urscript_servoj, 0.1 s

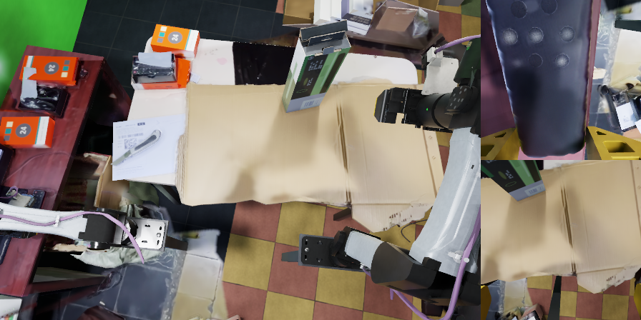R joints -13 78 97 -84 -6 -11, 274 -327 500, 44 1 -90, -2 -100 -2, 93. L joints 91 151 83 -24 0 94, -7 667 3, 1 -5 -100, -6 -100 5, 39. Camera -43 -13 1088, 29 2 -96, 10 -100 1
servoj([-0.2324, 1.3534, 1.6858, -1.4610, -0.1132, -0.1904]) # right
rq_move(0) # right
servoj([1.5912, 2.6424, 1.4513, -0.4258, 0.0062, 1.6491]) # left
rq_move(148) # left

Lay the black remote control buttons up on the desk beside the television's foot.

servoj([1.6007, 2.6813, 1.4888, -0.3885, -0.0035, 1.6581]) # left
rq_move(178) # left
